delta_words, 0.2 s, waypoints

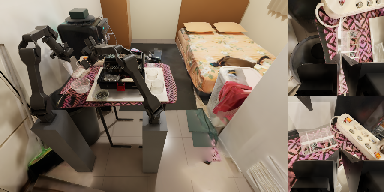R -392 529 896, -54 65 54, 60 -16 78, 4. L -572 535 917, 32 94 13, 93 -28 -24, 1. Camera 628, 0 70 71, 100 0 0

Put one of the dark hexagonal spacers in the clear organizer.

R left 46 down 17 away 3 tipaway 5 ccw 6 close 4 L right 0 close 1
